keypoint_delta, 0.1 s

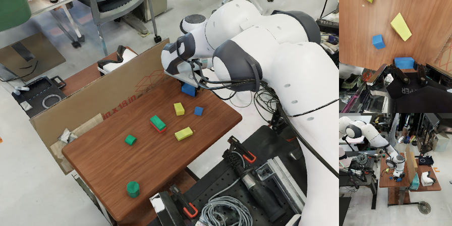R 80 957 849, 0 100 0, -86 0 51, 60. Camera 972, 0 79 61, 100 0 0

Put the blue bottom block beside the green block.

R497482495467500519536500479
